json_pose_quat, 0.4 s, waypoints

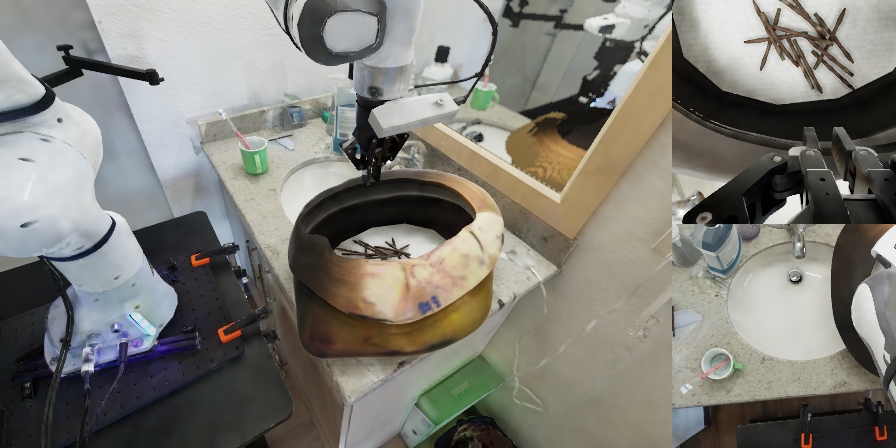R 473 -89 190, 3 1 -100, -100 9 -3, 17. Camera 128 -498 565, 40 60 -69, 85 -52 3
{"arm": {"position": [0.473, -0.089, 0.190], "rotation": [0.014, -0.675, 0.738, -0.009], "gripper": 0.017}}

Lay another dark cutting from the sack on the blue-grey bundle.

{"arm": {"position": [0.496, -0.144, 0.143], "rotation": [-0.001, -0.731, 0.683, 0.000], "gripper": 0.016}}
